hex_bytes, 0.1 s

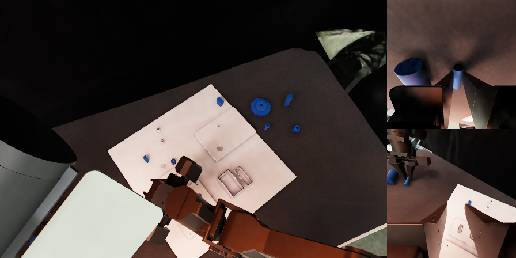R -99 642 145, -71 51 48, 48 -15 86, 27. L -355 761 84, 31 94 -15, 43 0 90, 11. Camera 778, 0 91 42, 100 1 0

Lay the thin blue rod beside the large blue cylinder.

800800800800800800AC17FC7F980E800800800AEF
